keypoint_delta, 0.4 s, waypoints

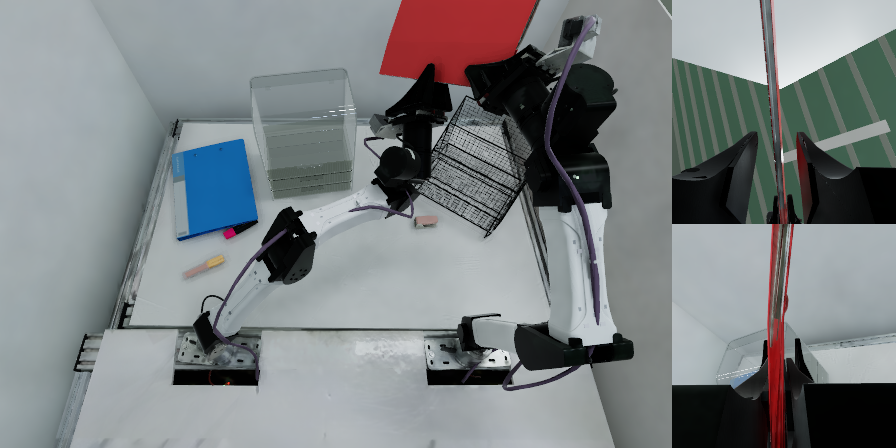R 235 417 520, -26 -4 96, 82 51 24, 6. L 182 474 578, 1 -51 86, -81 -50 -29, 30. Camera 965, 0 88 48, 100 0 0

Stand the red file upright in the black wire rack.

R499505500497509500487502498 L499525453496497499503501501
